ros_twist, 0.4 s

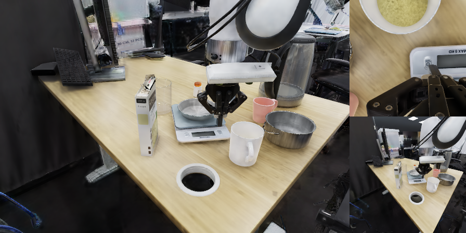R 485 123 51, 0 0 -100, 62 79 0, 0. Camera 195 533 347, 66 -57 -49, -66 -75 -2

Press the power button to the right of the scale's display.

twist: {linear: {x: 0.000, y: -0.001, z: -0.026}, angular: {x: 0.00, y: 0.00, z: 0.00}}
gripper: {position: 0.000}
